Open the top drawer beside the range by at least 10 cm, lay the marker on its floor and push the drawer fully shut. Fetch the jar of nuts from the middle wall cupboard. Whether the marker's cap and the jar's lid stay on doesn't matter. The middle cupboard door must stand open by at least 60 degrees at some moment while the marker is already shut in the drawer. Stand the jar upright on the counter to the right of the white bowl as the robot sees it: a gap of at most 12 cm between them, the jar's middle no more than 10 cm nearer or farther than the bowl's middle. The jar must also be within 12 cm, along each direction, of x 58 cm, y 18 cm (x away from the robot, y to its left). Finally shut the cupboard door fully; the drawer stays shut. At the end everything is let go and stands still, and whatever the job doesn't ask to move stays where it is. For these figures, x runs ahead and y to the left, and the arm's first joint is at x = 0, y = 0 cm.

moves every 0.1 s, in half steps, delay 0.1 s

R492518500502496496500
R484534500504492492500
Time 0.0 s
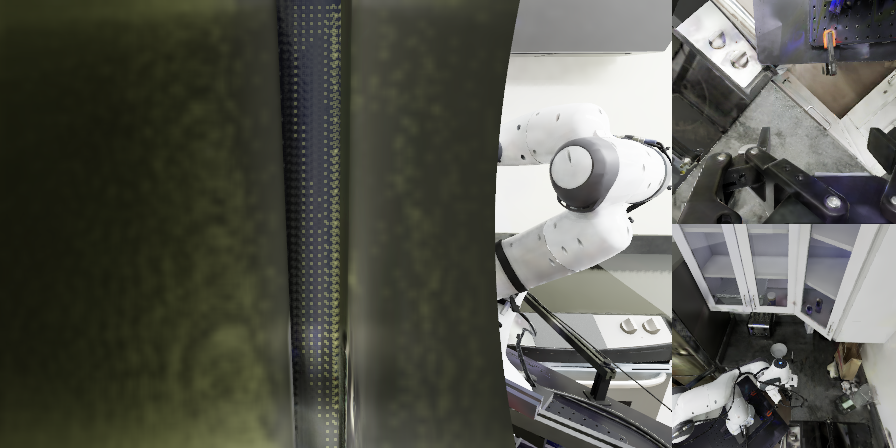C520 R579614526516599502423514438088e618535415

R470560502508484486491
R464578504510480482491
R464582504512480480494
R464586504514480480495
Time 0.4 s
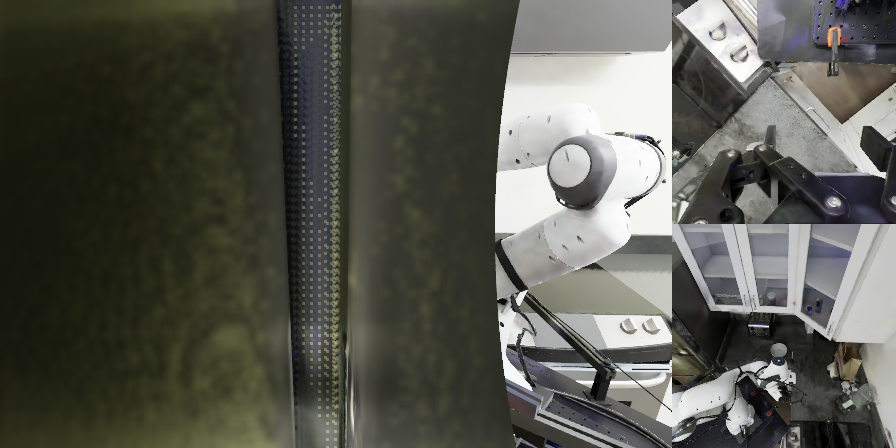C520 R574623525521597506430520431079e617533417

R462586506514480478494
R460588506514480478495
R470568506512486484500
R470570506512484484494
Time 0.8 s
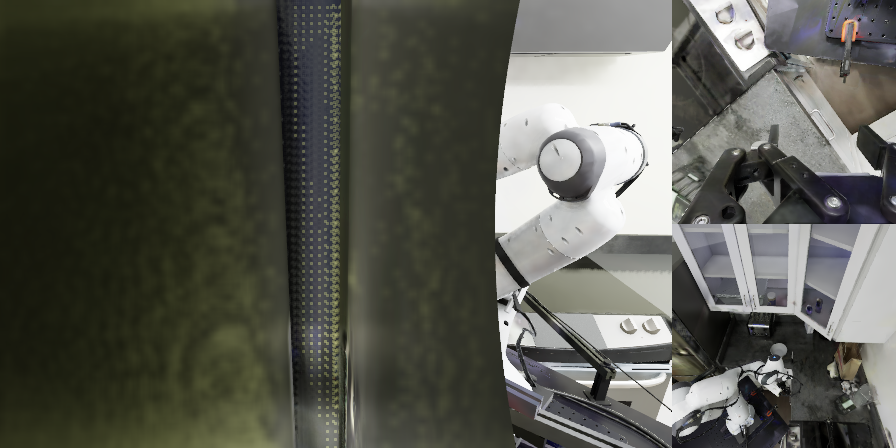C520 R568636525530594515441531425072e612529423

R468572508512484482494
R462582508514480480495
R468566504510486484500
R466572504510484484494
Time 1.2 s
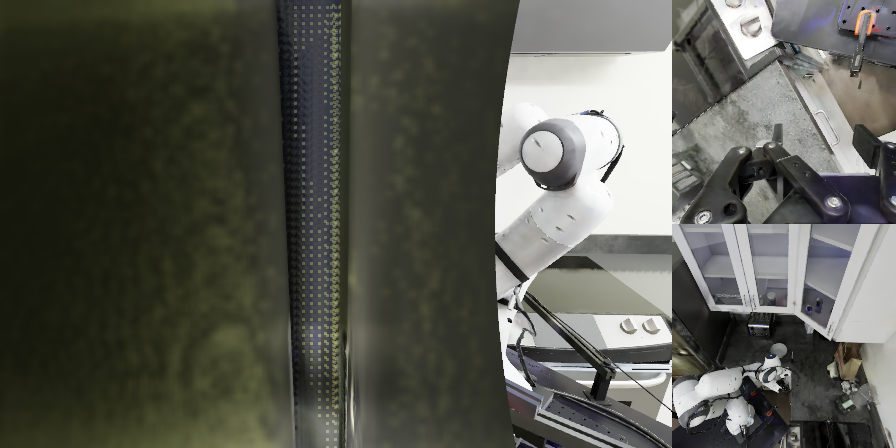C520 R564645526536591522450538422067e605525430

R462574506510482484494
R458584506512480482494
R468570504510486486500
R466574506508486486494
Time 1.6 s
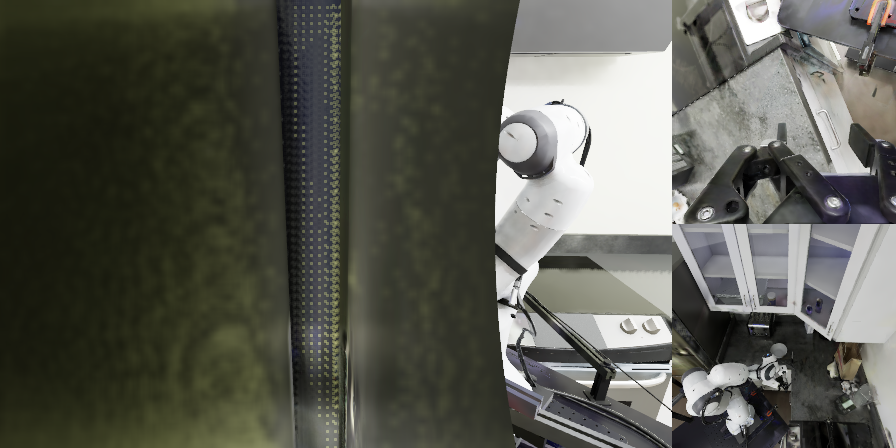C520 R559655525542586530462546420061e596522440

R462576512510484486494
R454582516512482484500
R460570512508486488500
R456576510506486488494
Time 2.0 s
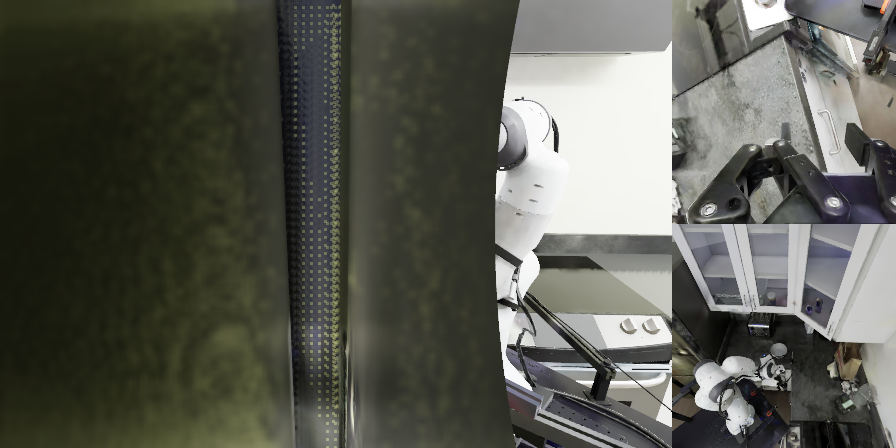C520 R554666525546580539475553419054e584522454

R454580514508484488494
R450586516510482484495
R462570514508488486500
R462576514510488486494
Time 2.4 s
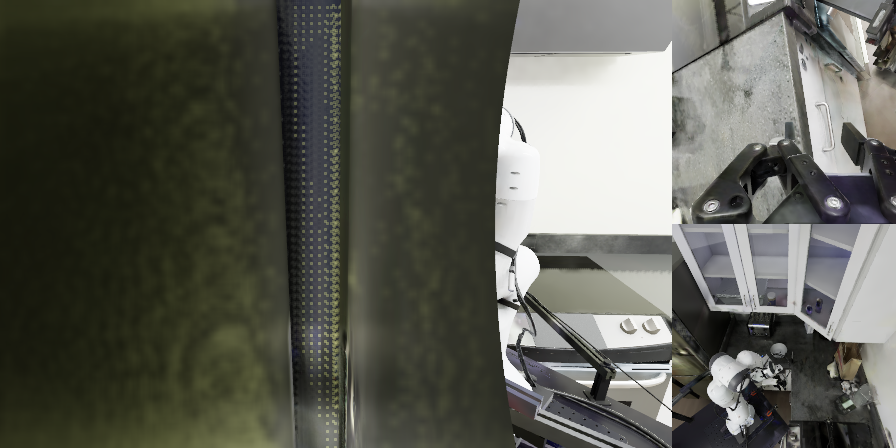C520 R549677525547576545486556419048e573526469

R462580516512486484494
R460588516514482482495
R466572512512488486500
R472580514510488486500
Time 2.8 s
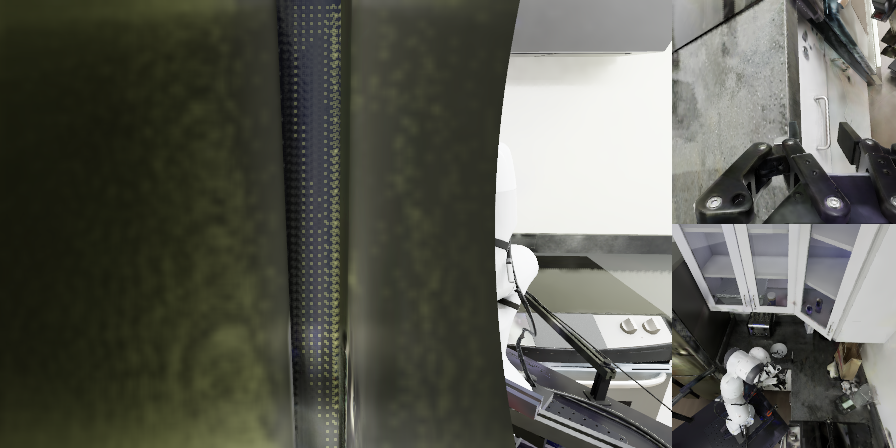C520 R545687526548571551496560420042e564532480

R476584520512486486500
R480592524514484486500e406590562
R484574520512488488500e422576546
R492580522512490490494
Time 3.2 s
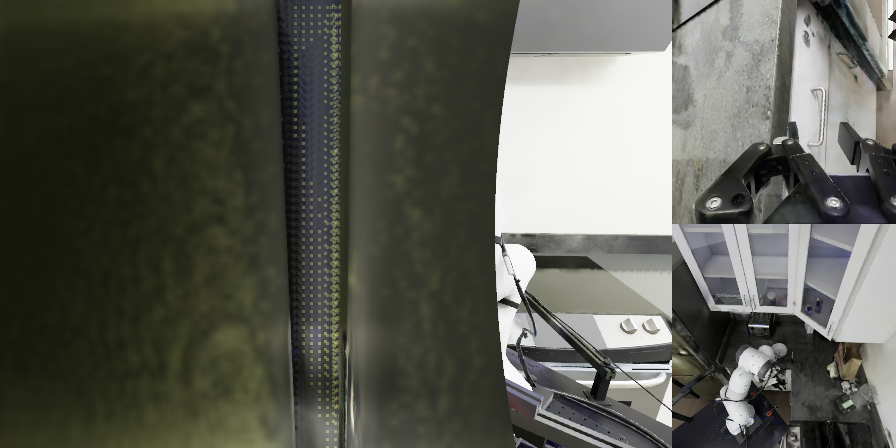C520 R543698527549567556506562422043e553542489

R496580526512490490494
R502582530512490492500
R504574528510492492500
R502566524510492494500
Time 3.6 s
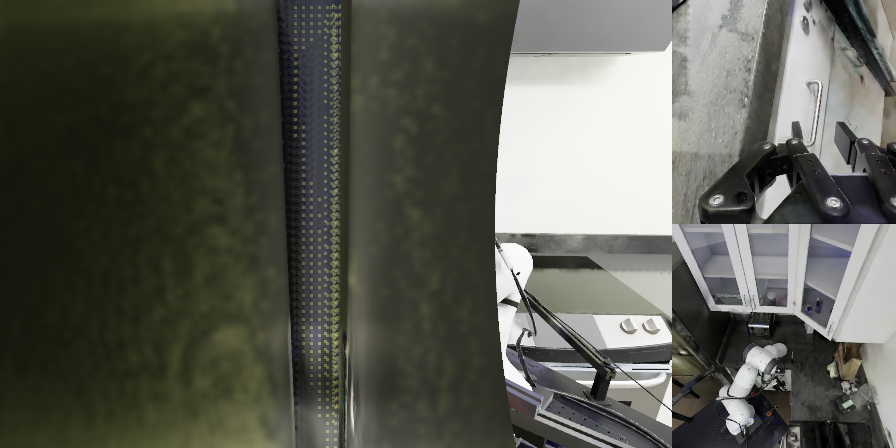C520 R543709529549563560513563424037e545552495

R500554524510492494500
R498542522510494496500
R498534520510494498500
R498526518508494498500
